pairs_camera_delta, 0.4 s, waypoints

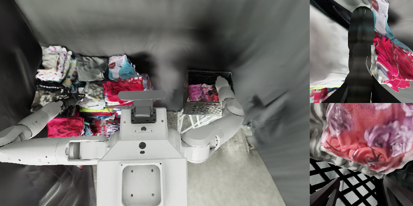R 578 -103 1596, 24 33 91, -44 -80 41, 68. L -549 -52 1351, 56 -34 75, 62 -43 -66, 28. Camera 1525, 0 -47 -88

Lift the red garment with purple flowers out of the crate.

R: position x=+0 y=+0 z=+0 grip=+2 | L: position x=-7 y=+10 z=+12 rotation rx=-3.3 ry=+3.7 rz=-2.6 grip=-28
